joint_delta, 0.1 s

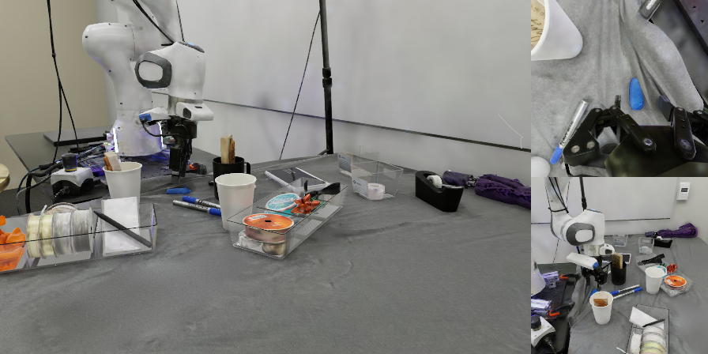R joints -4 8 -1 -167 -40 169 -17, 287 -2 44, -9 -13 -99, -77 64 -2, 62. Camera 1236 -448 353, -75 59 -29, 62 79 0

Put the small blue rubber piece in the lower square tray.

R515544477524461517531499
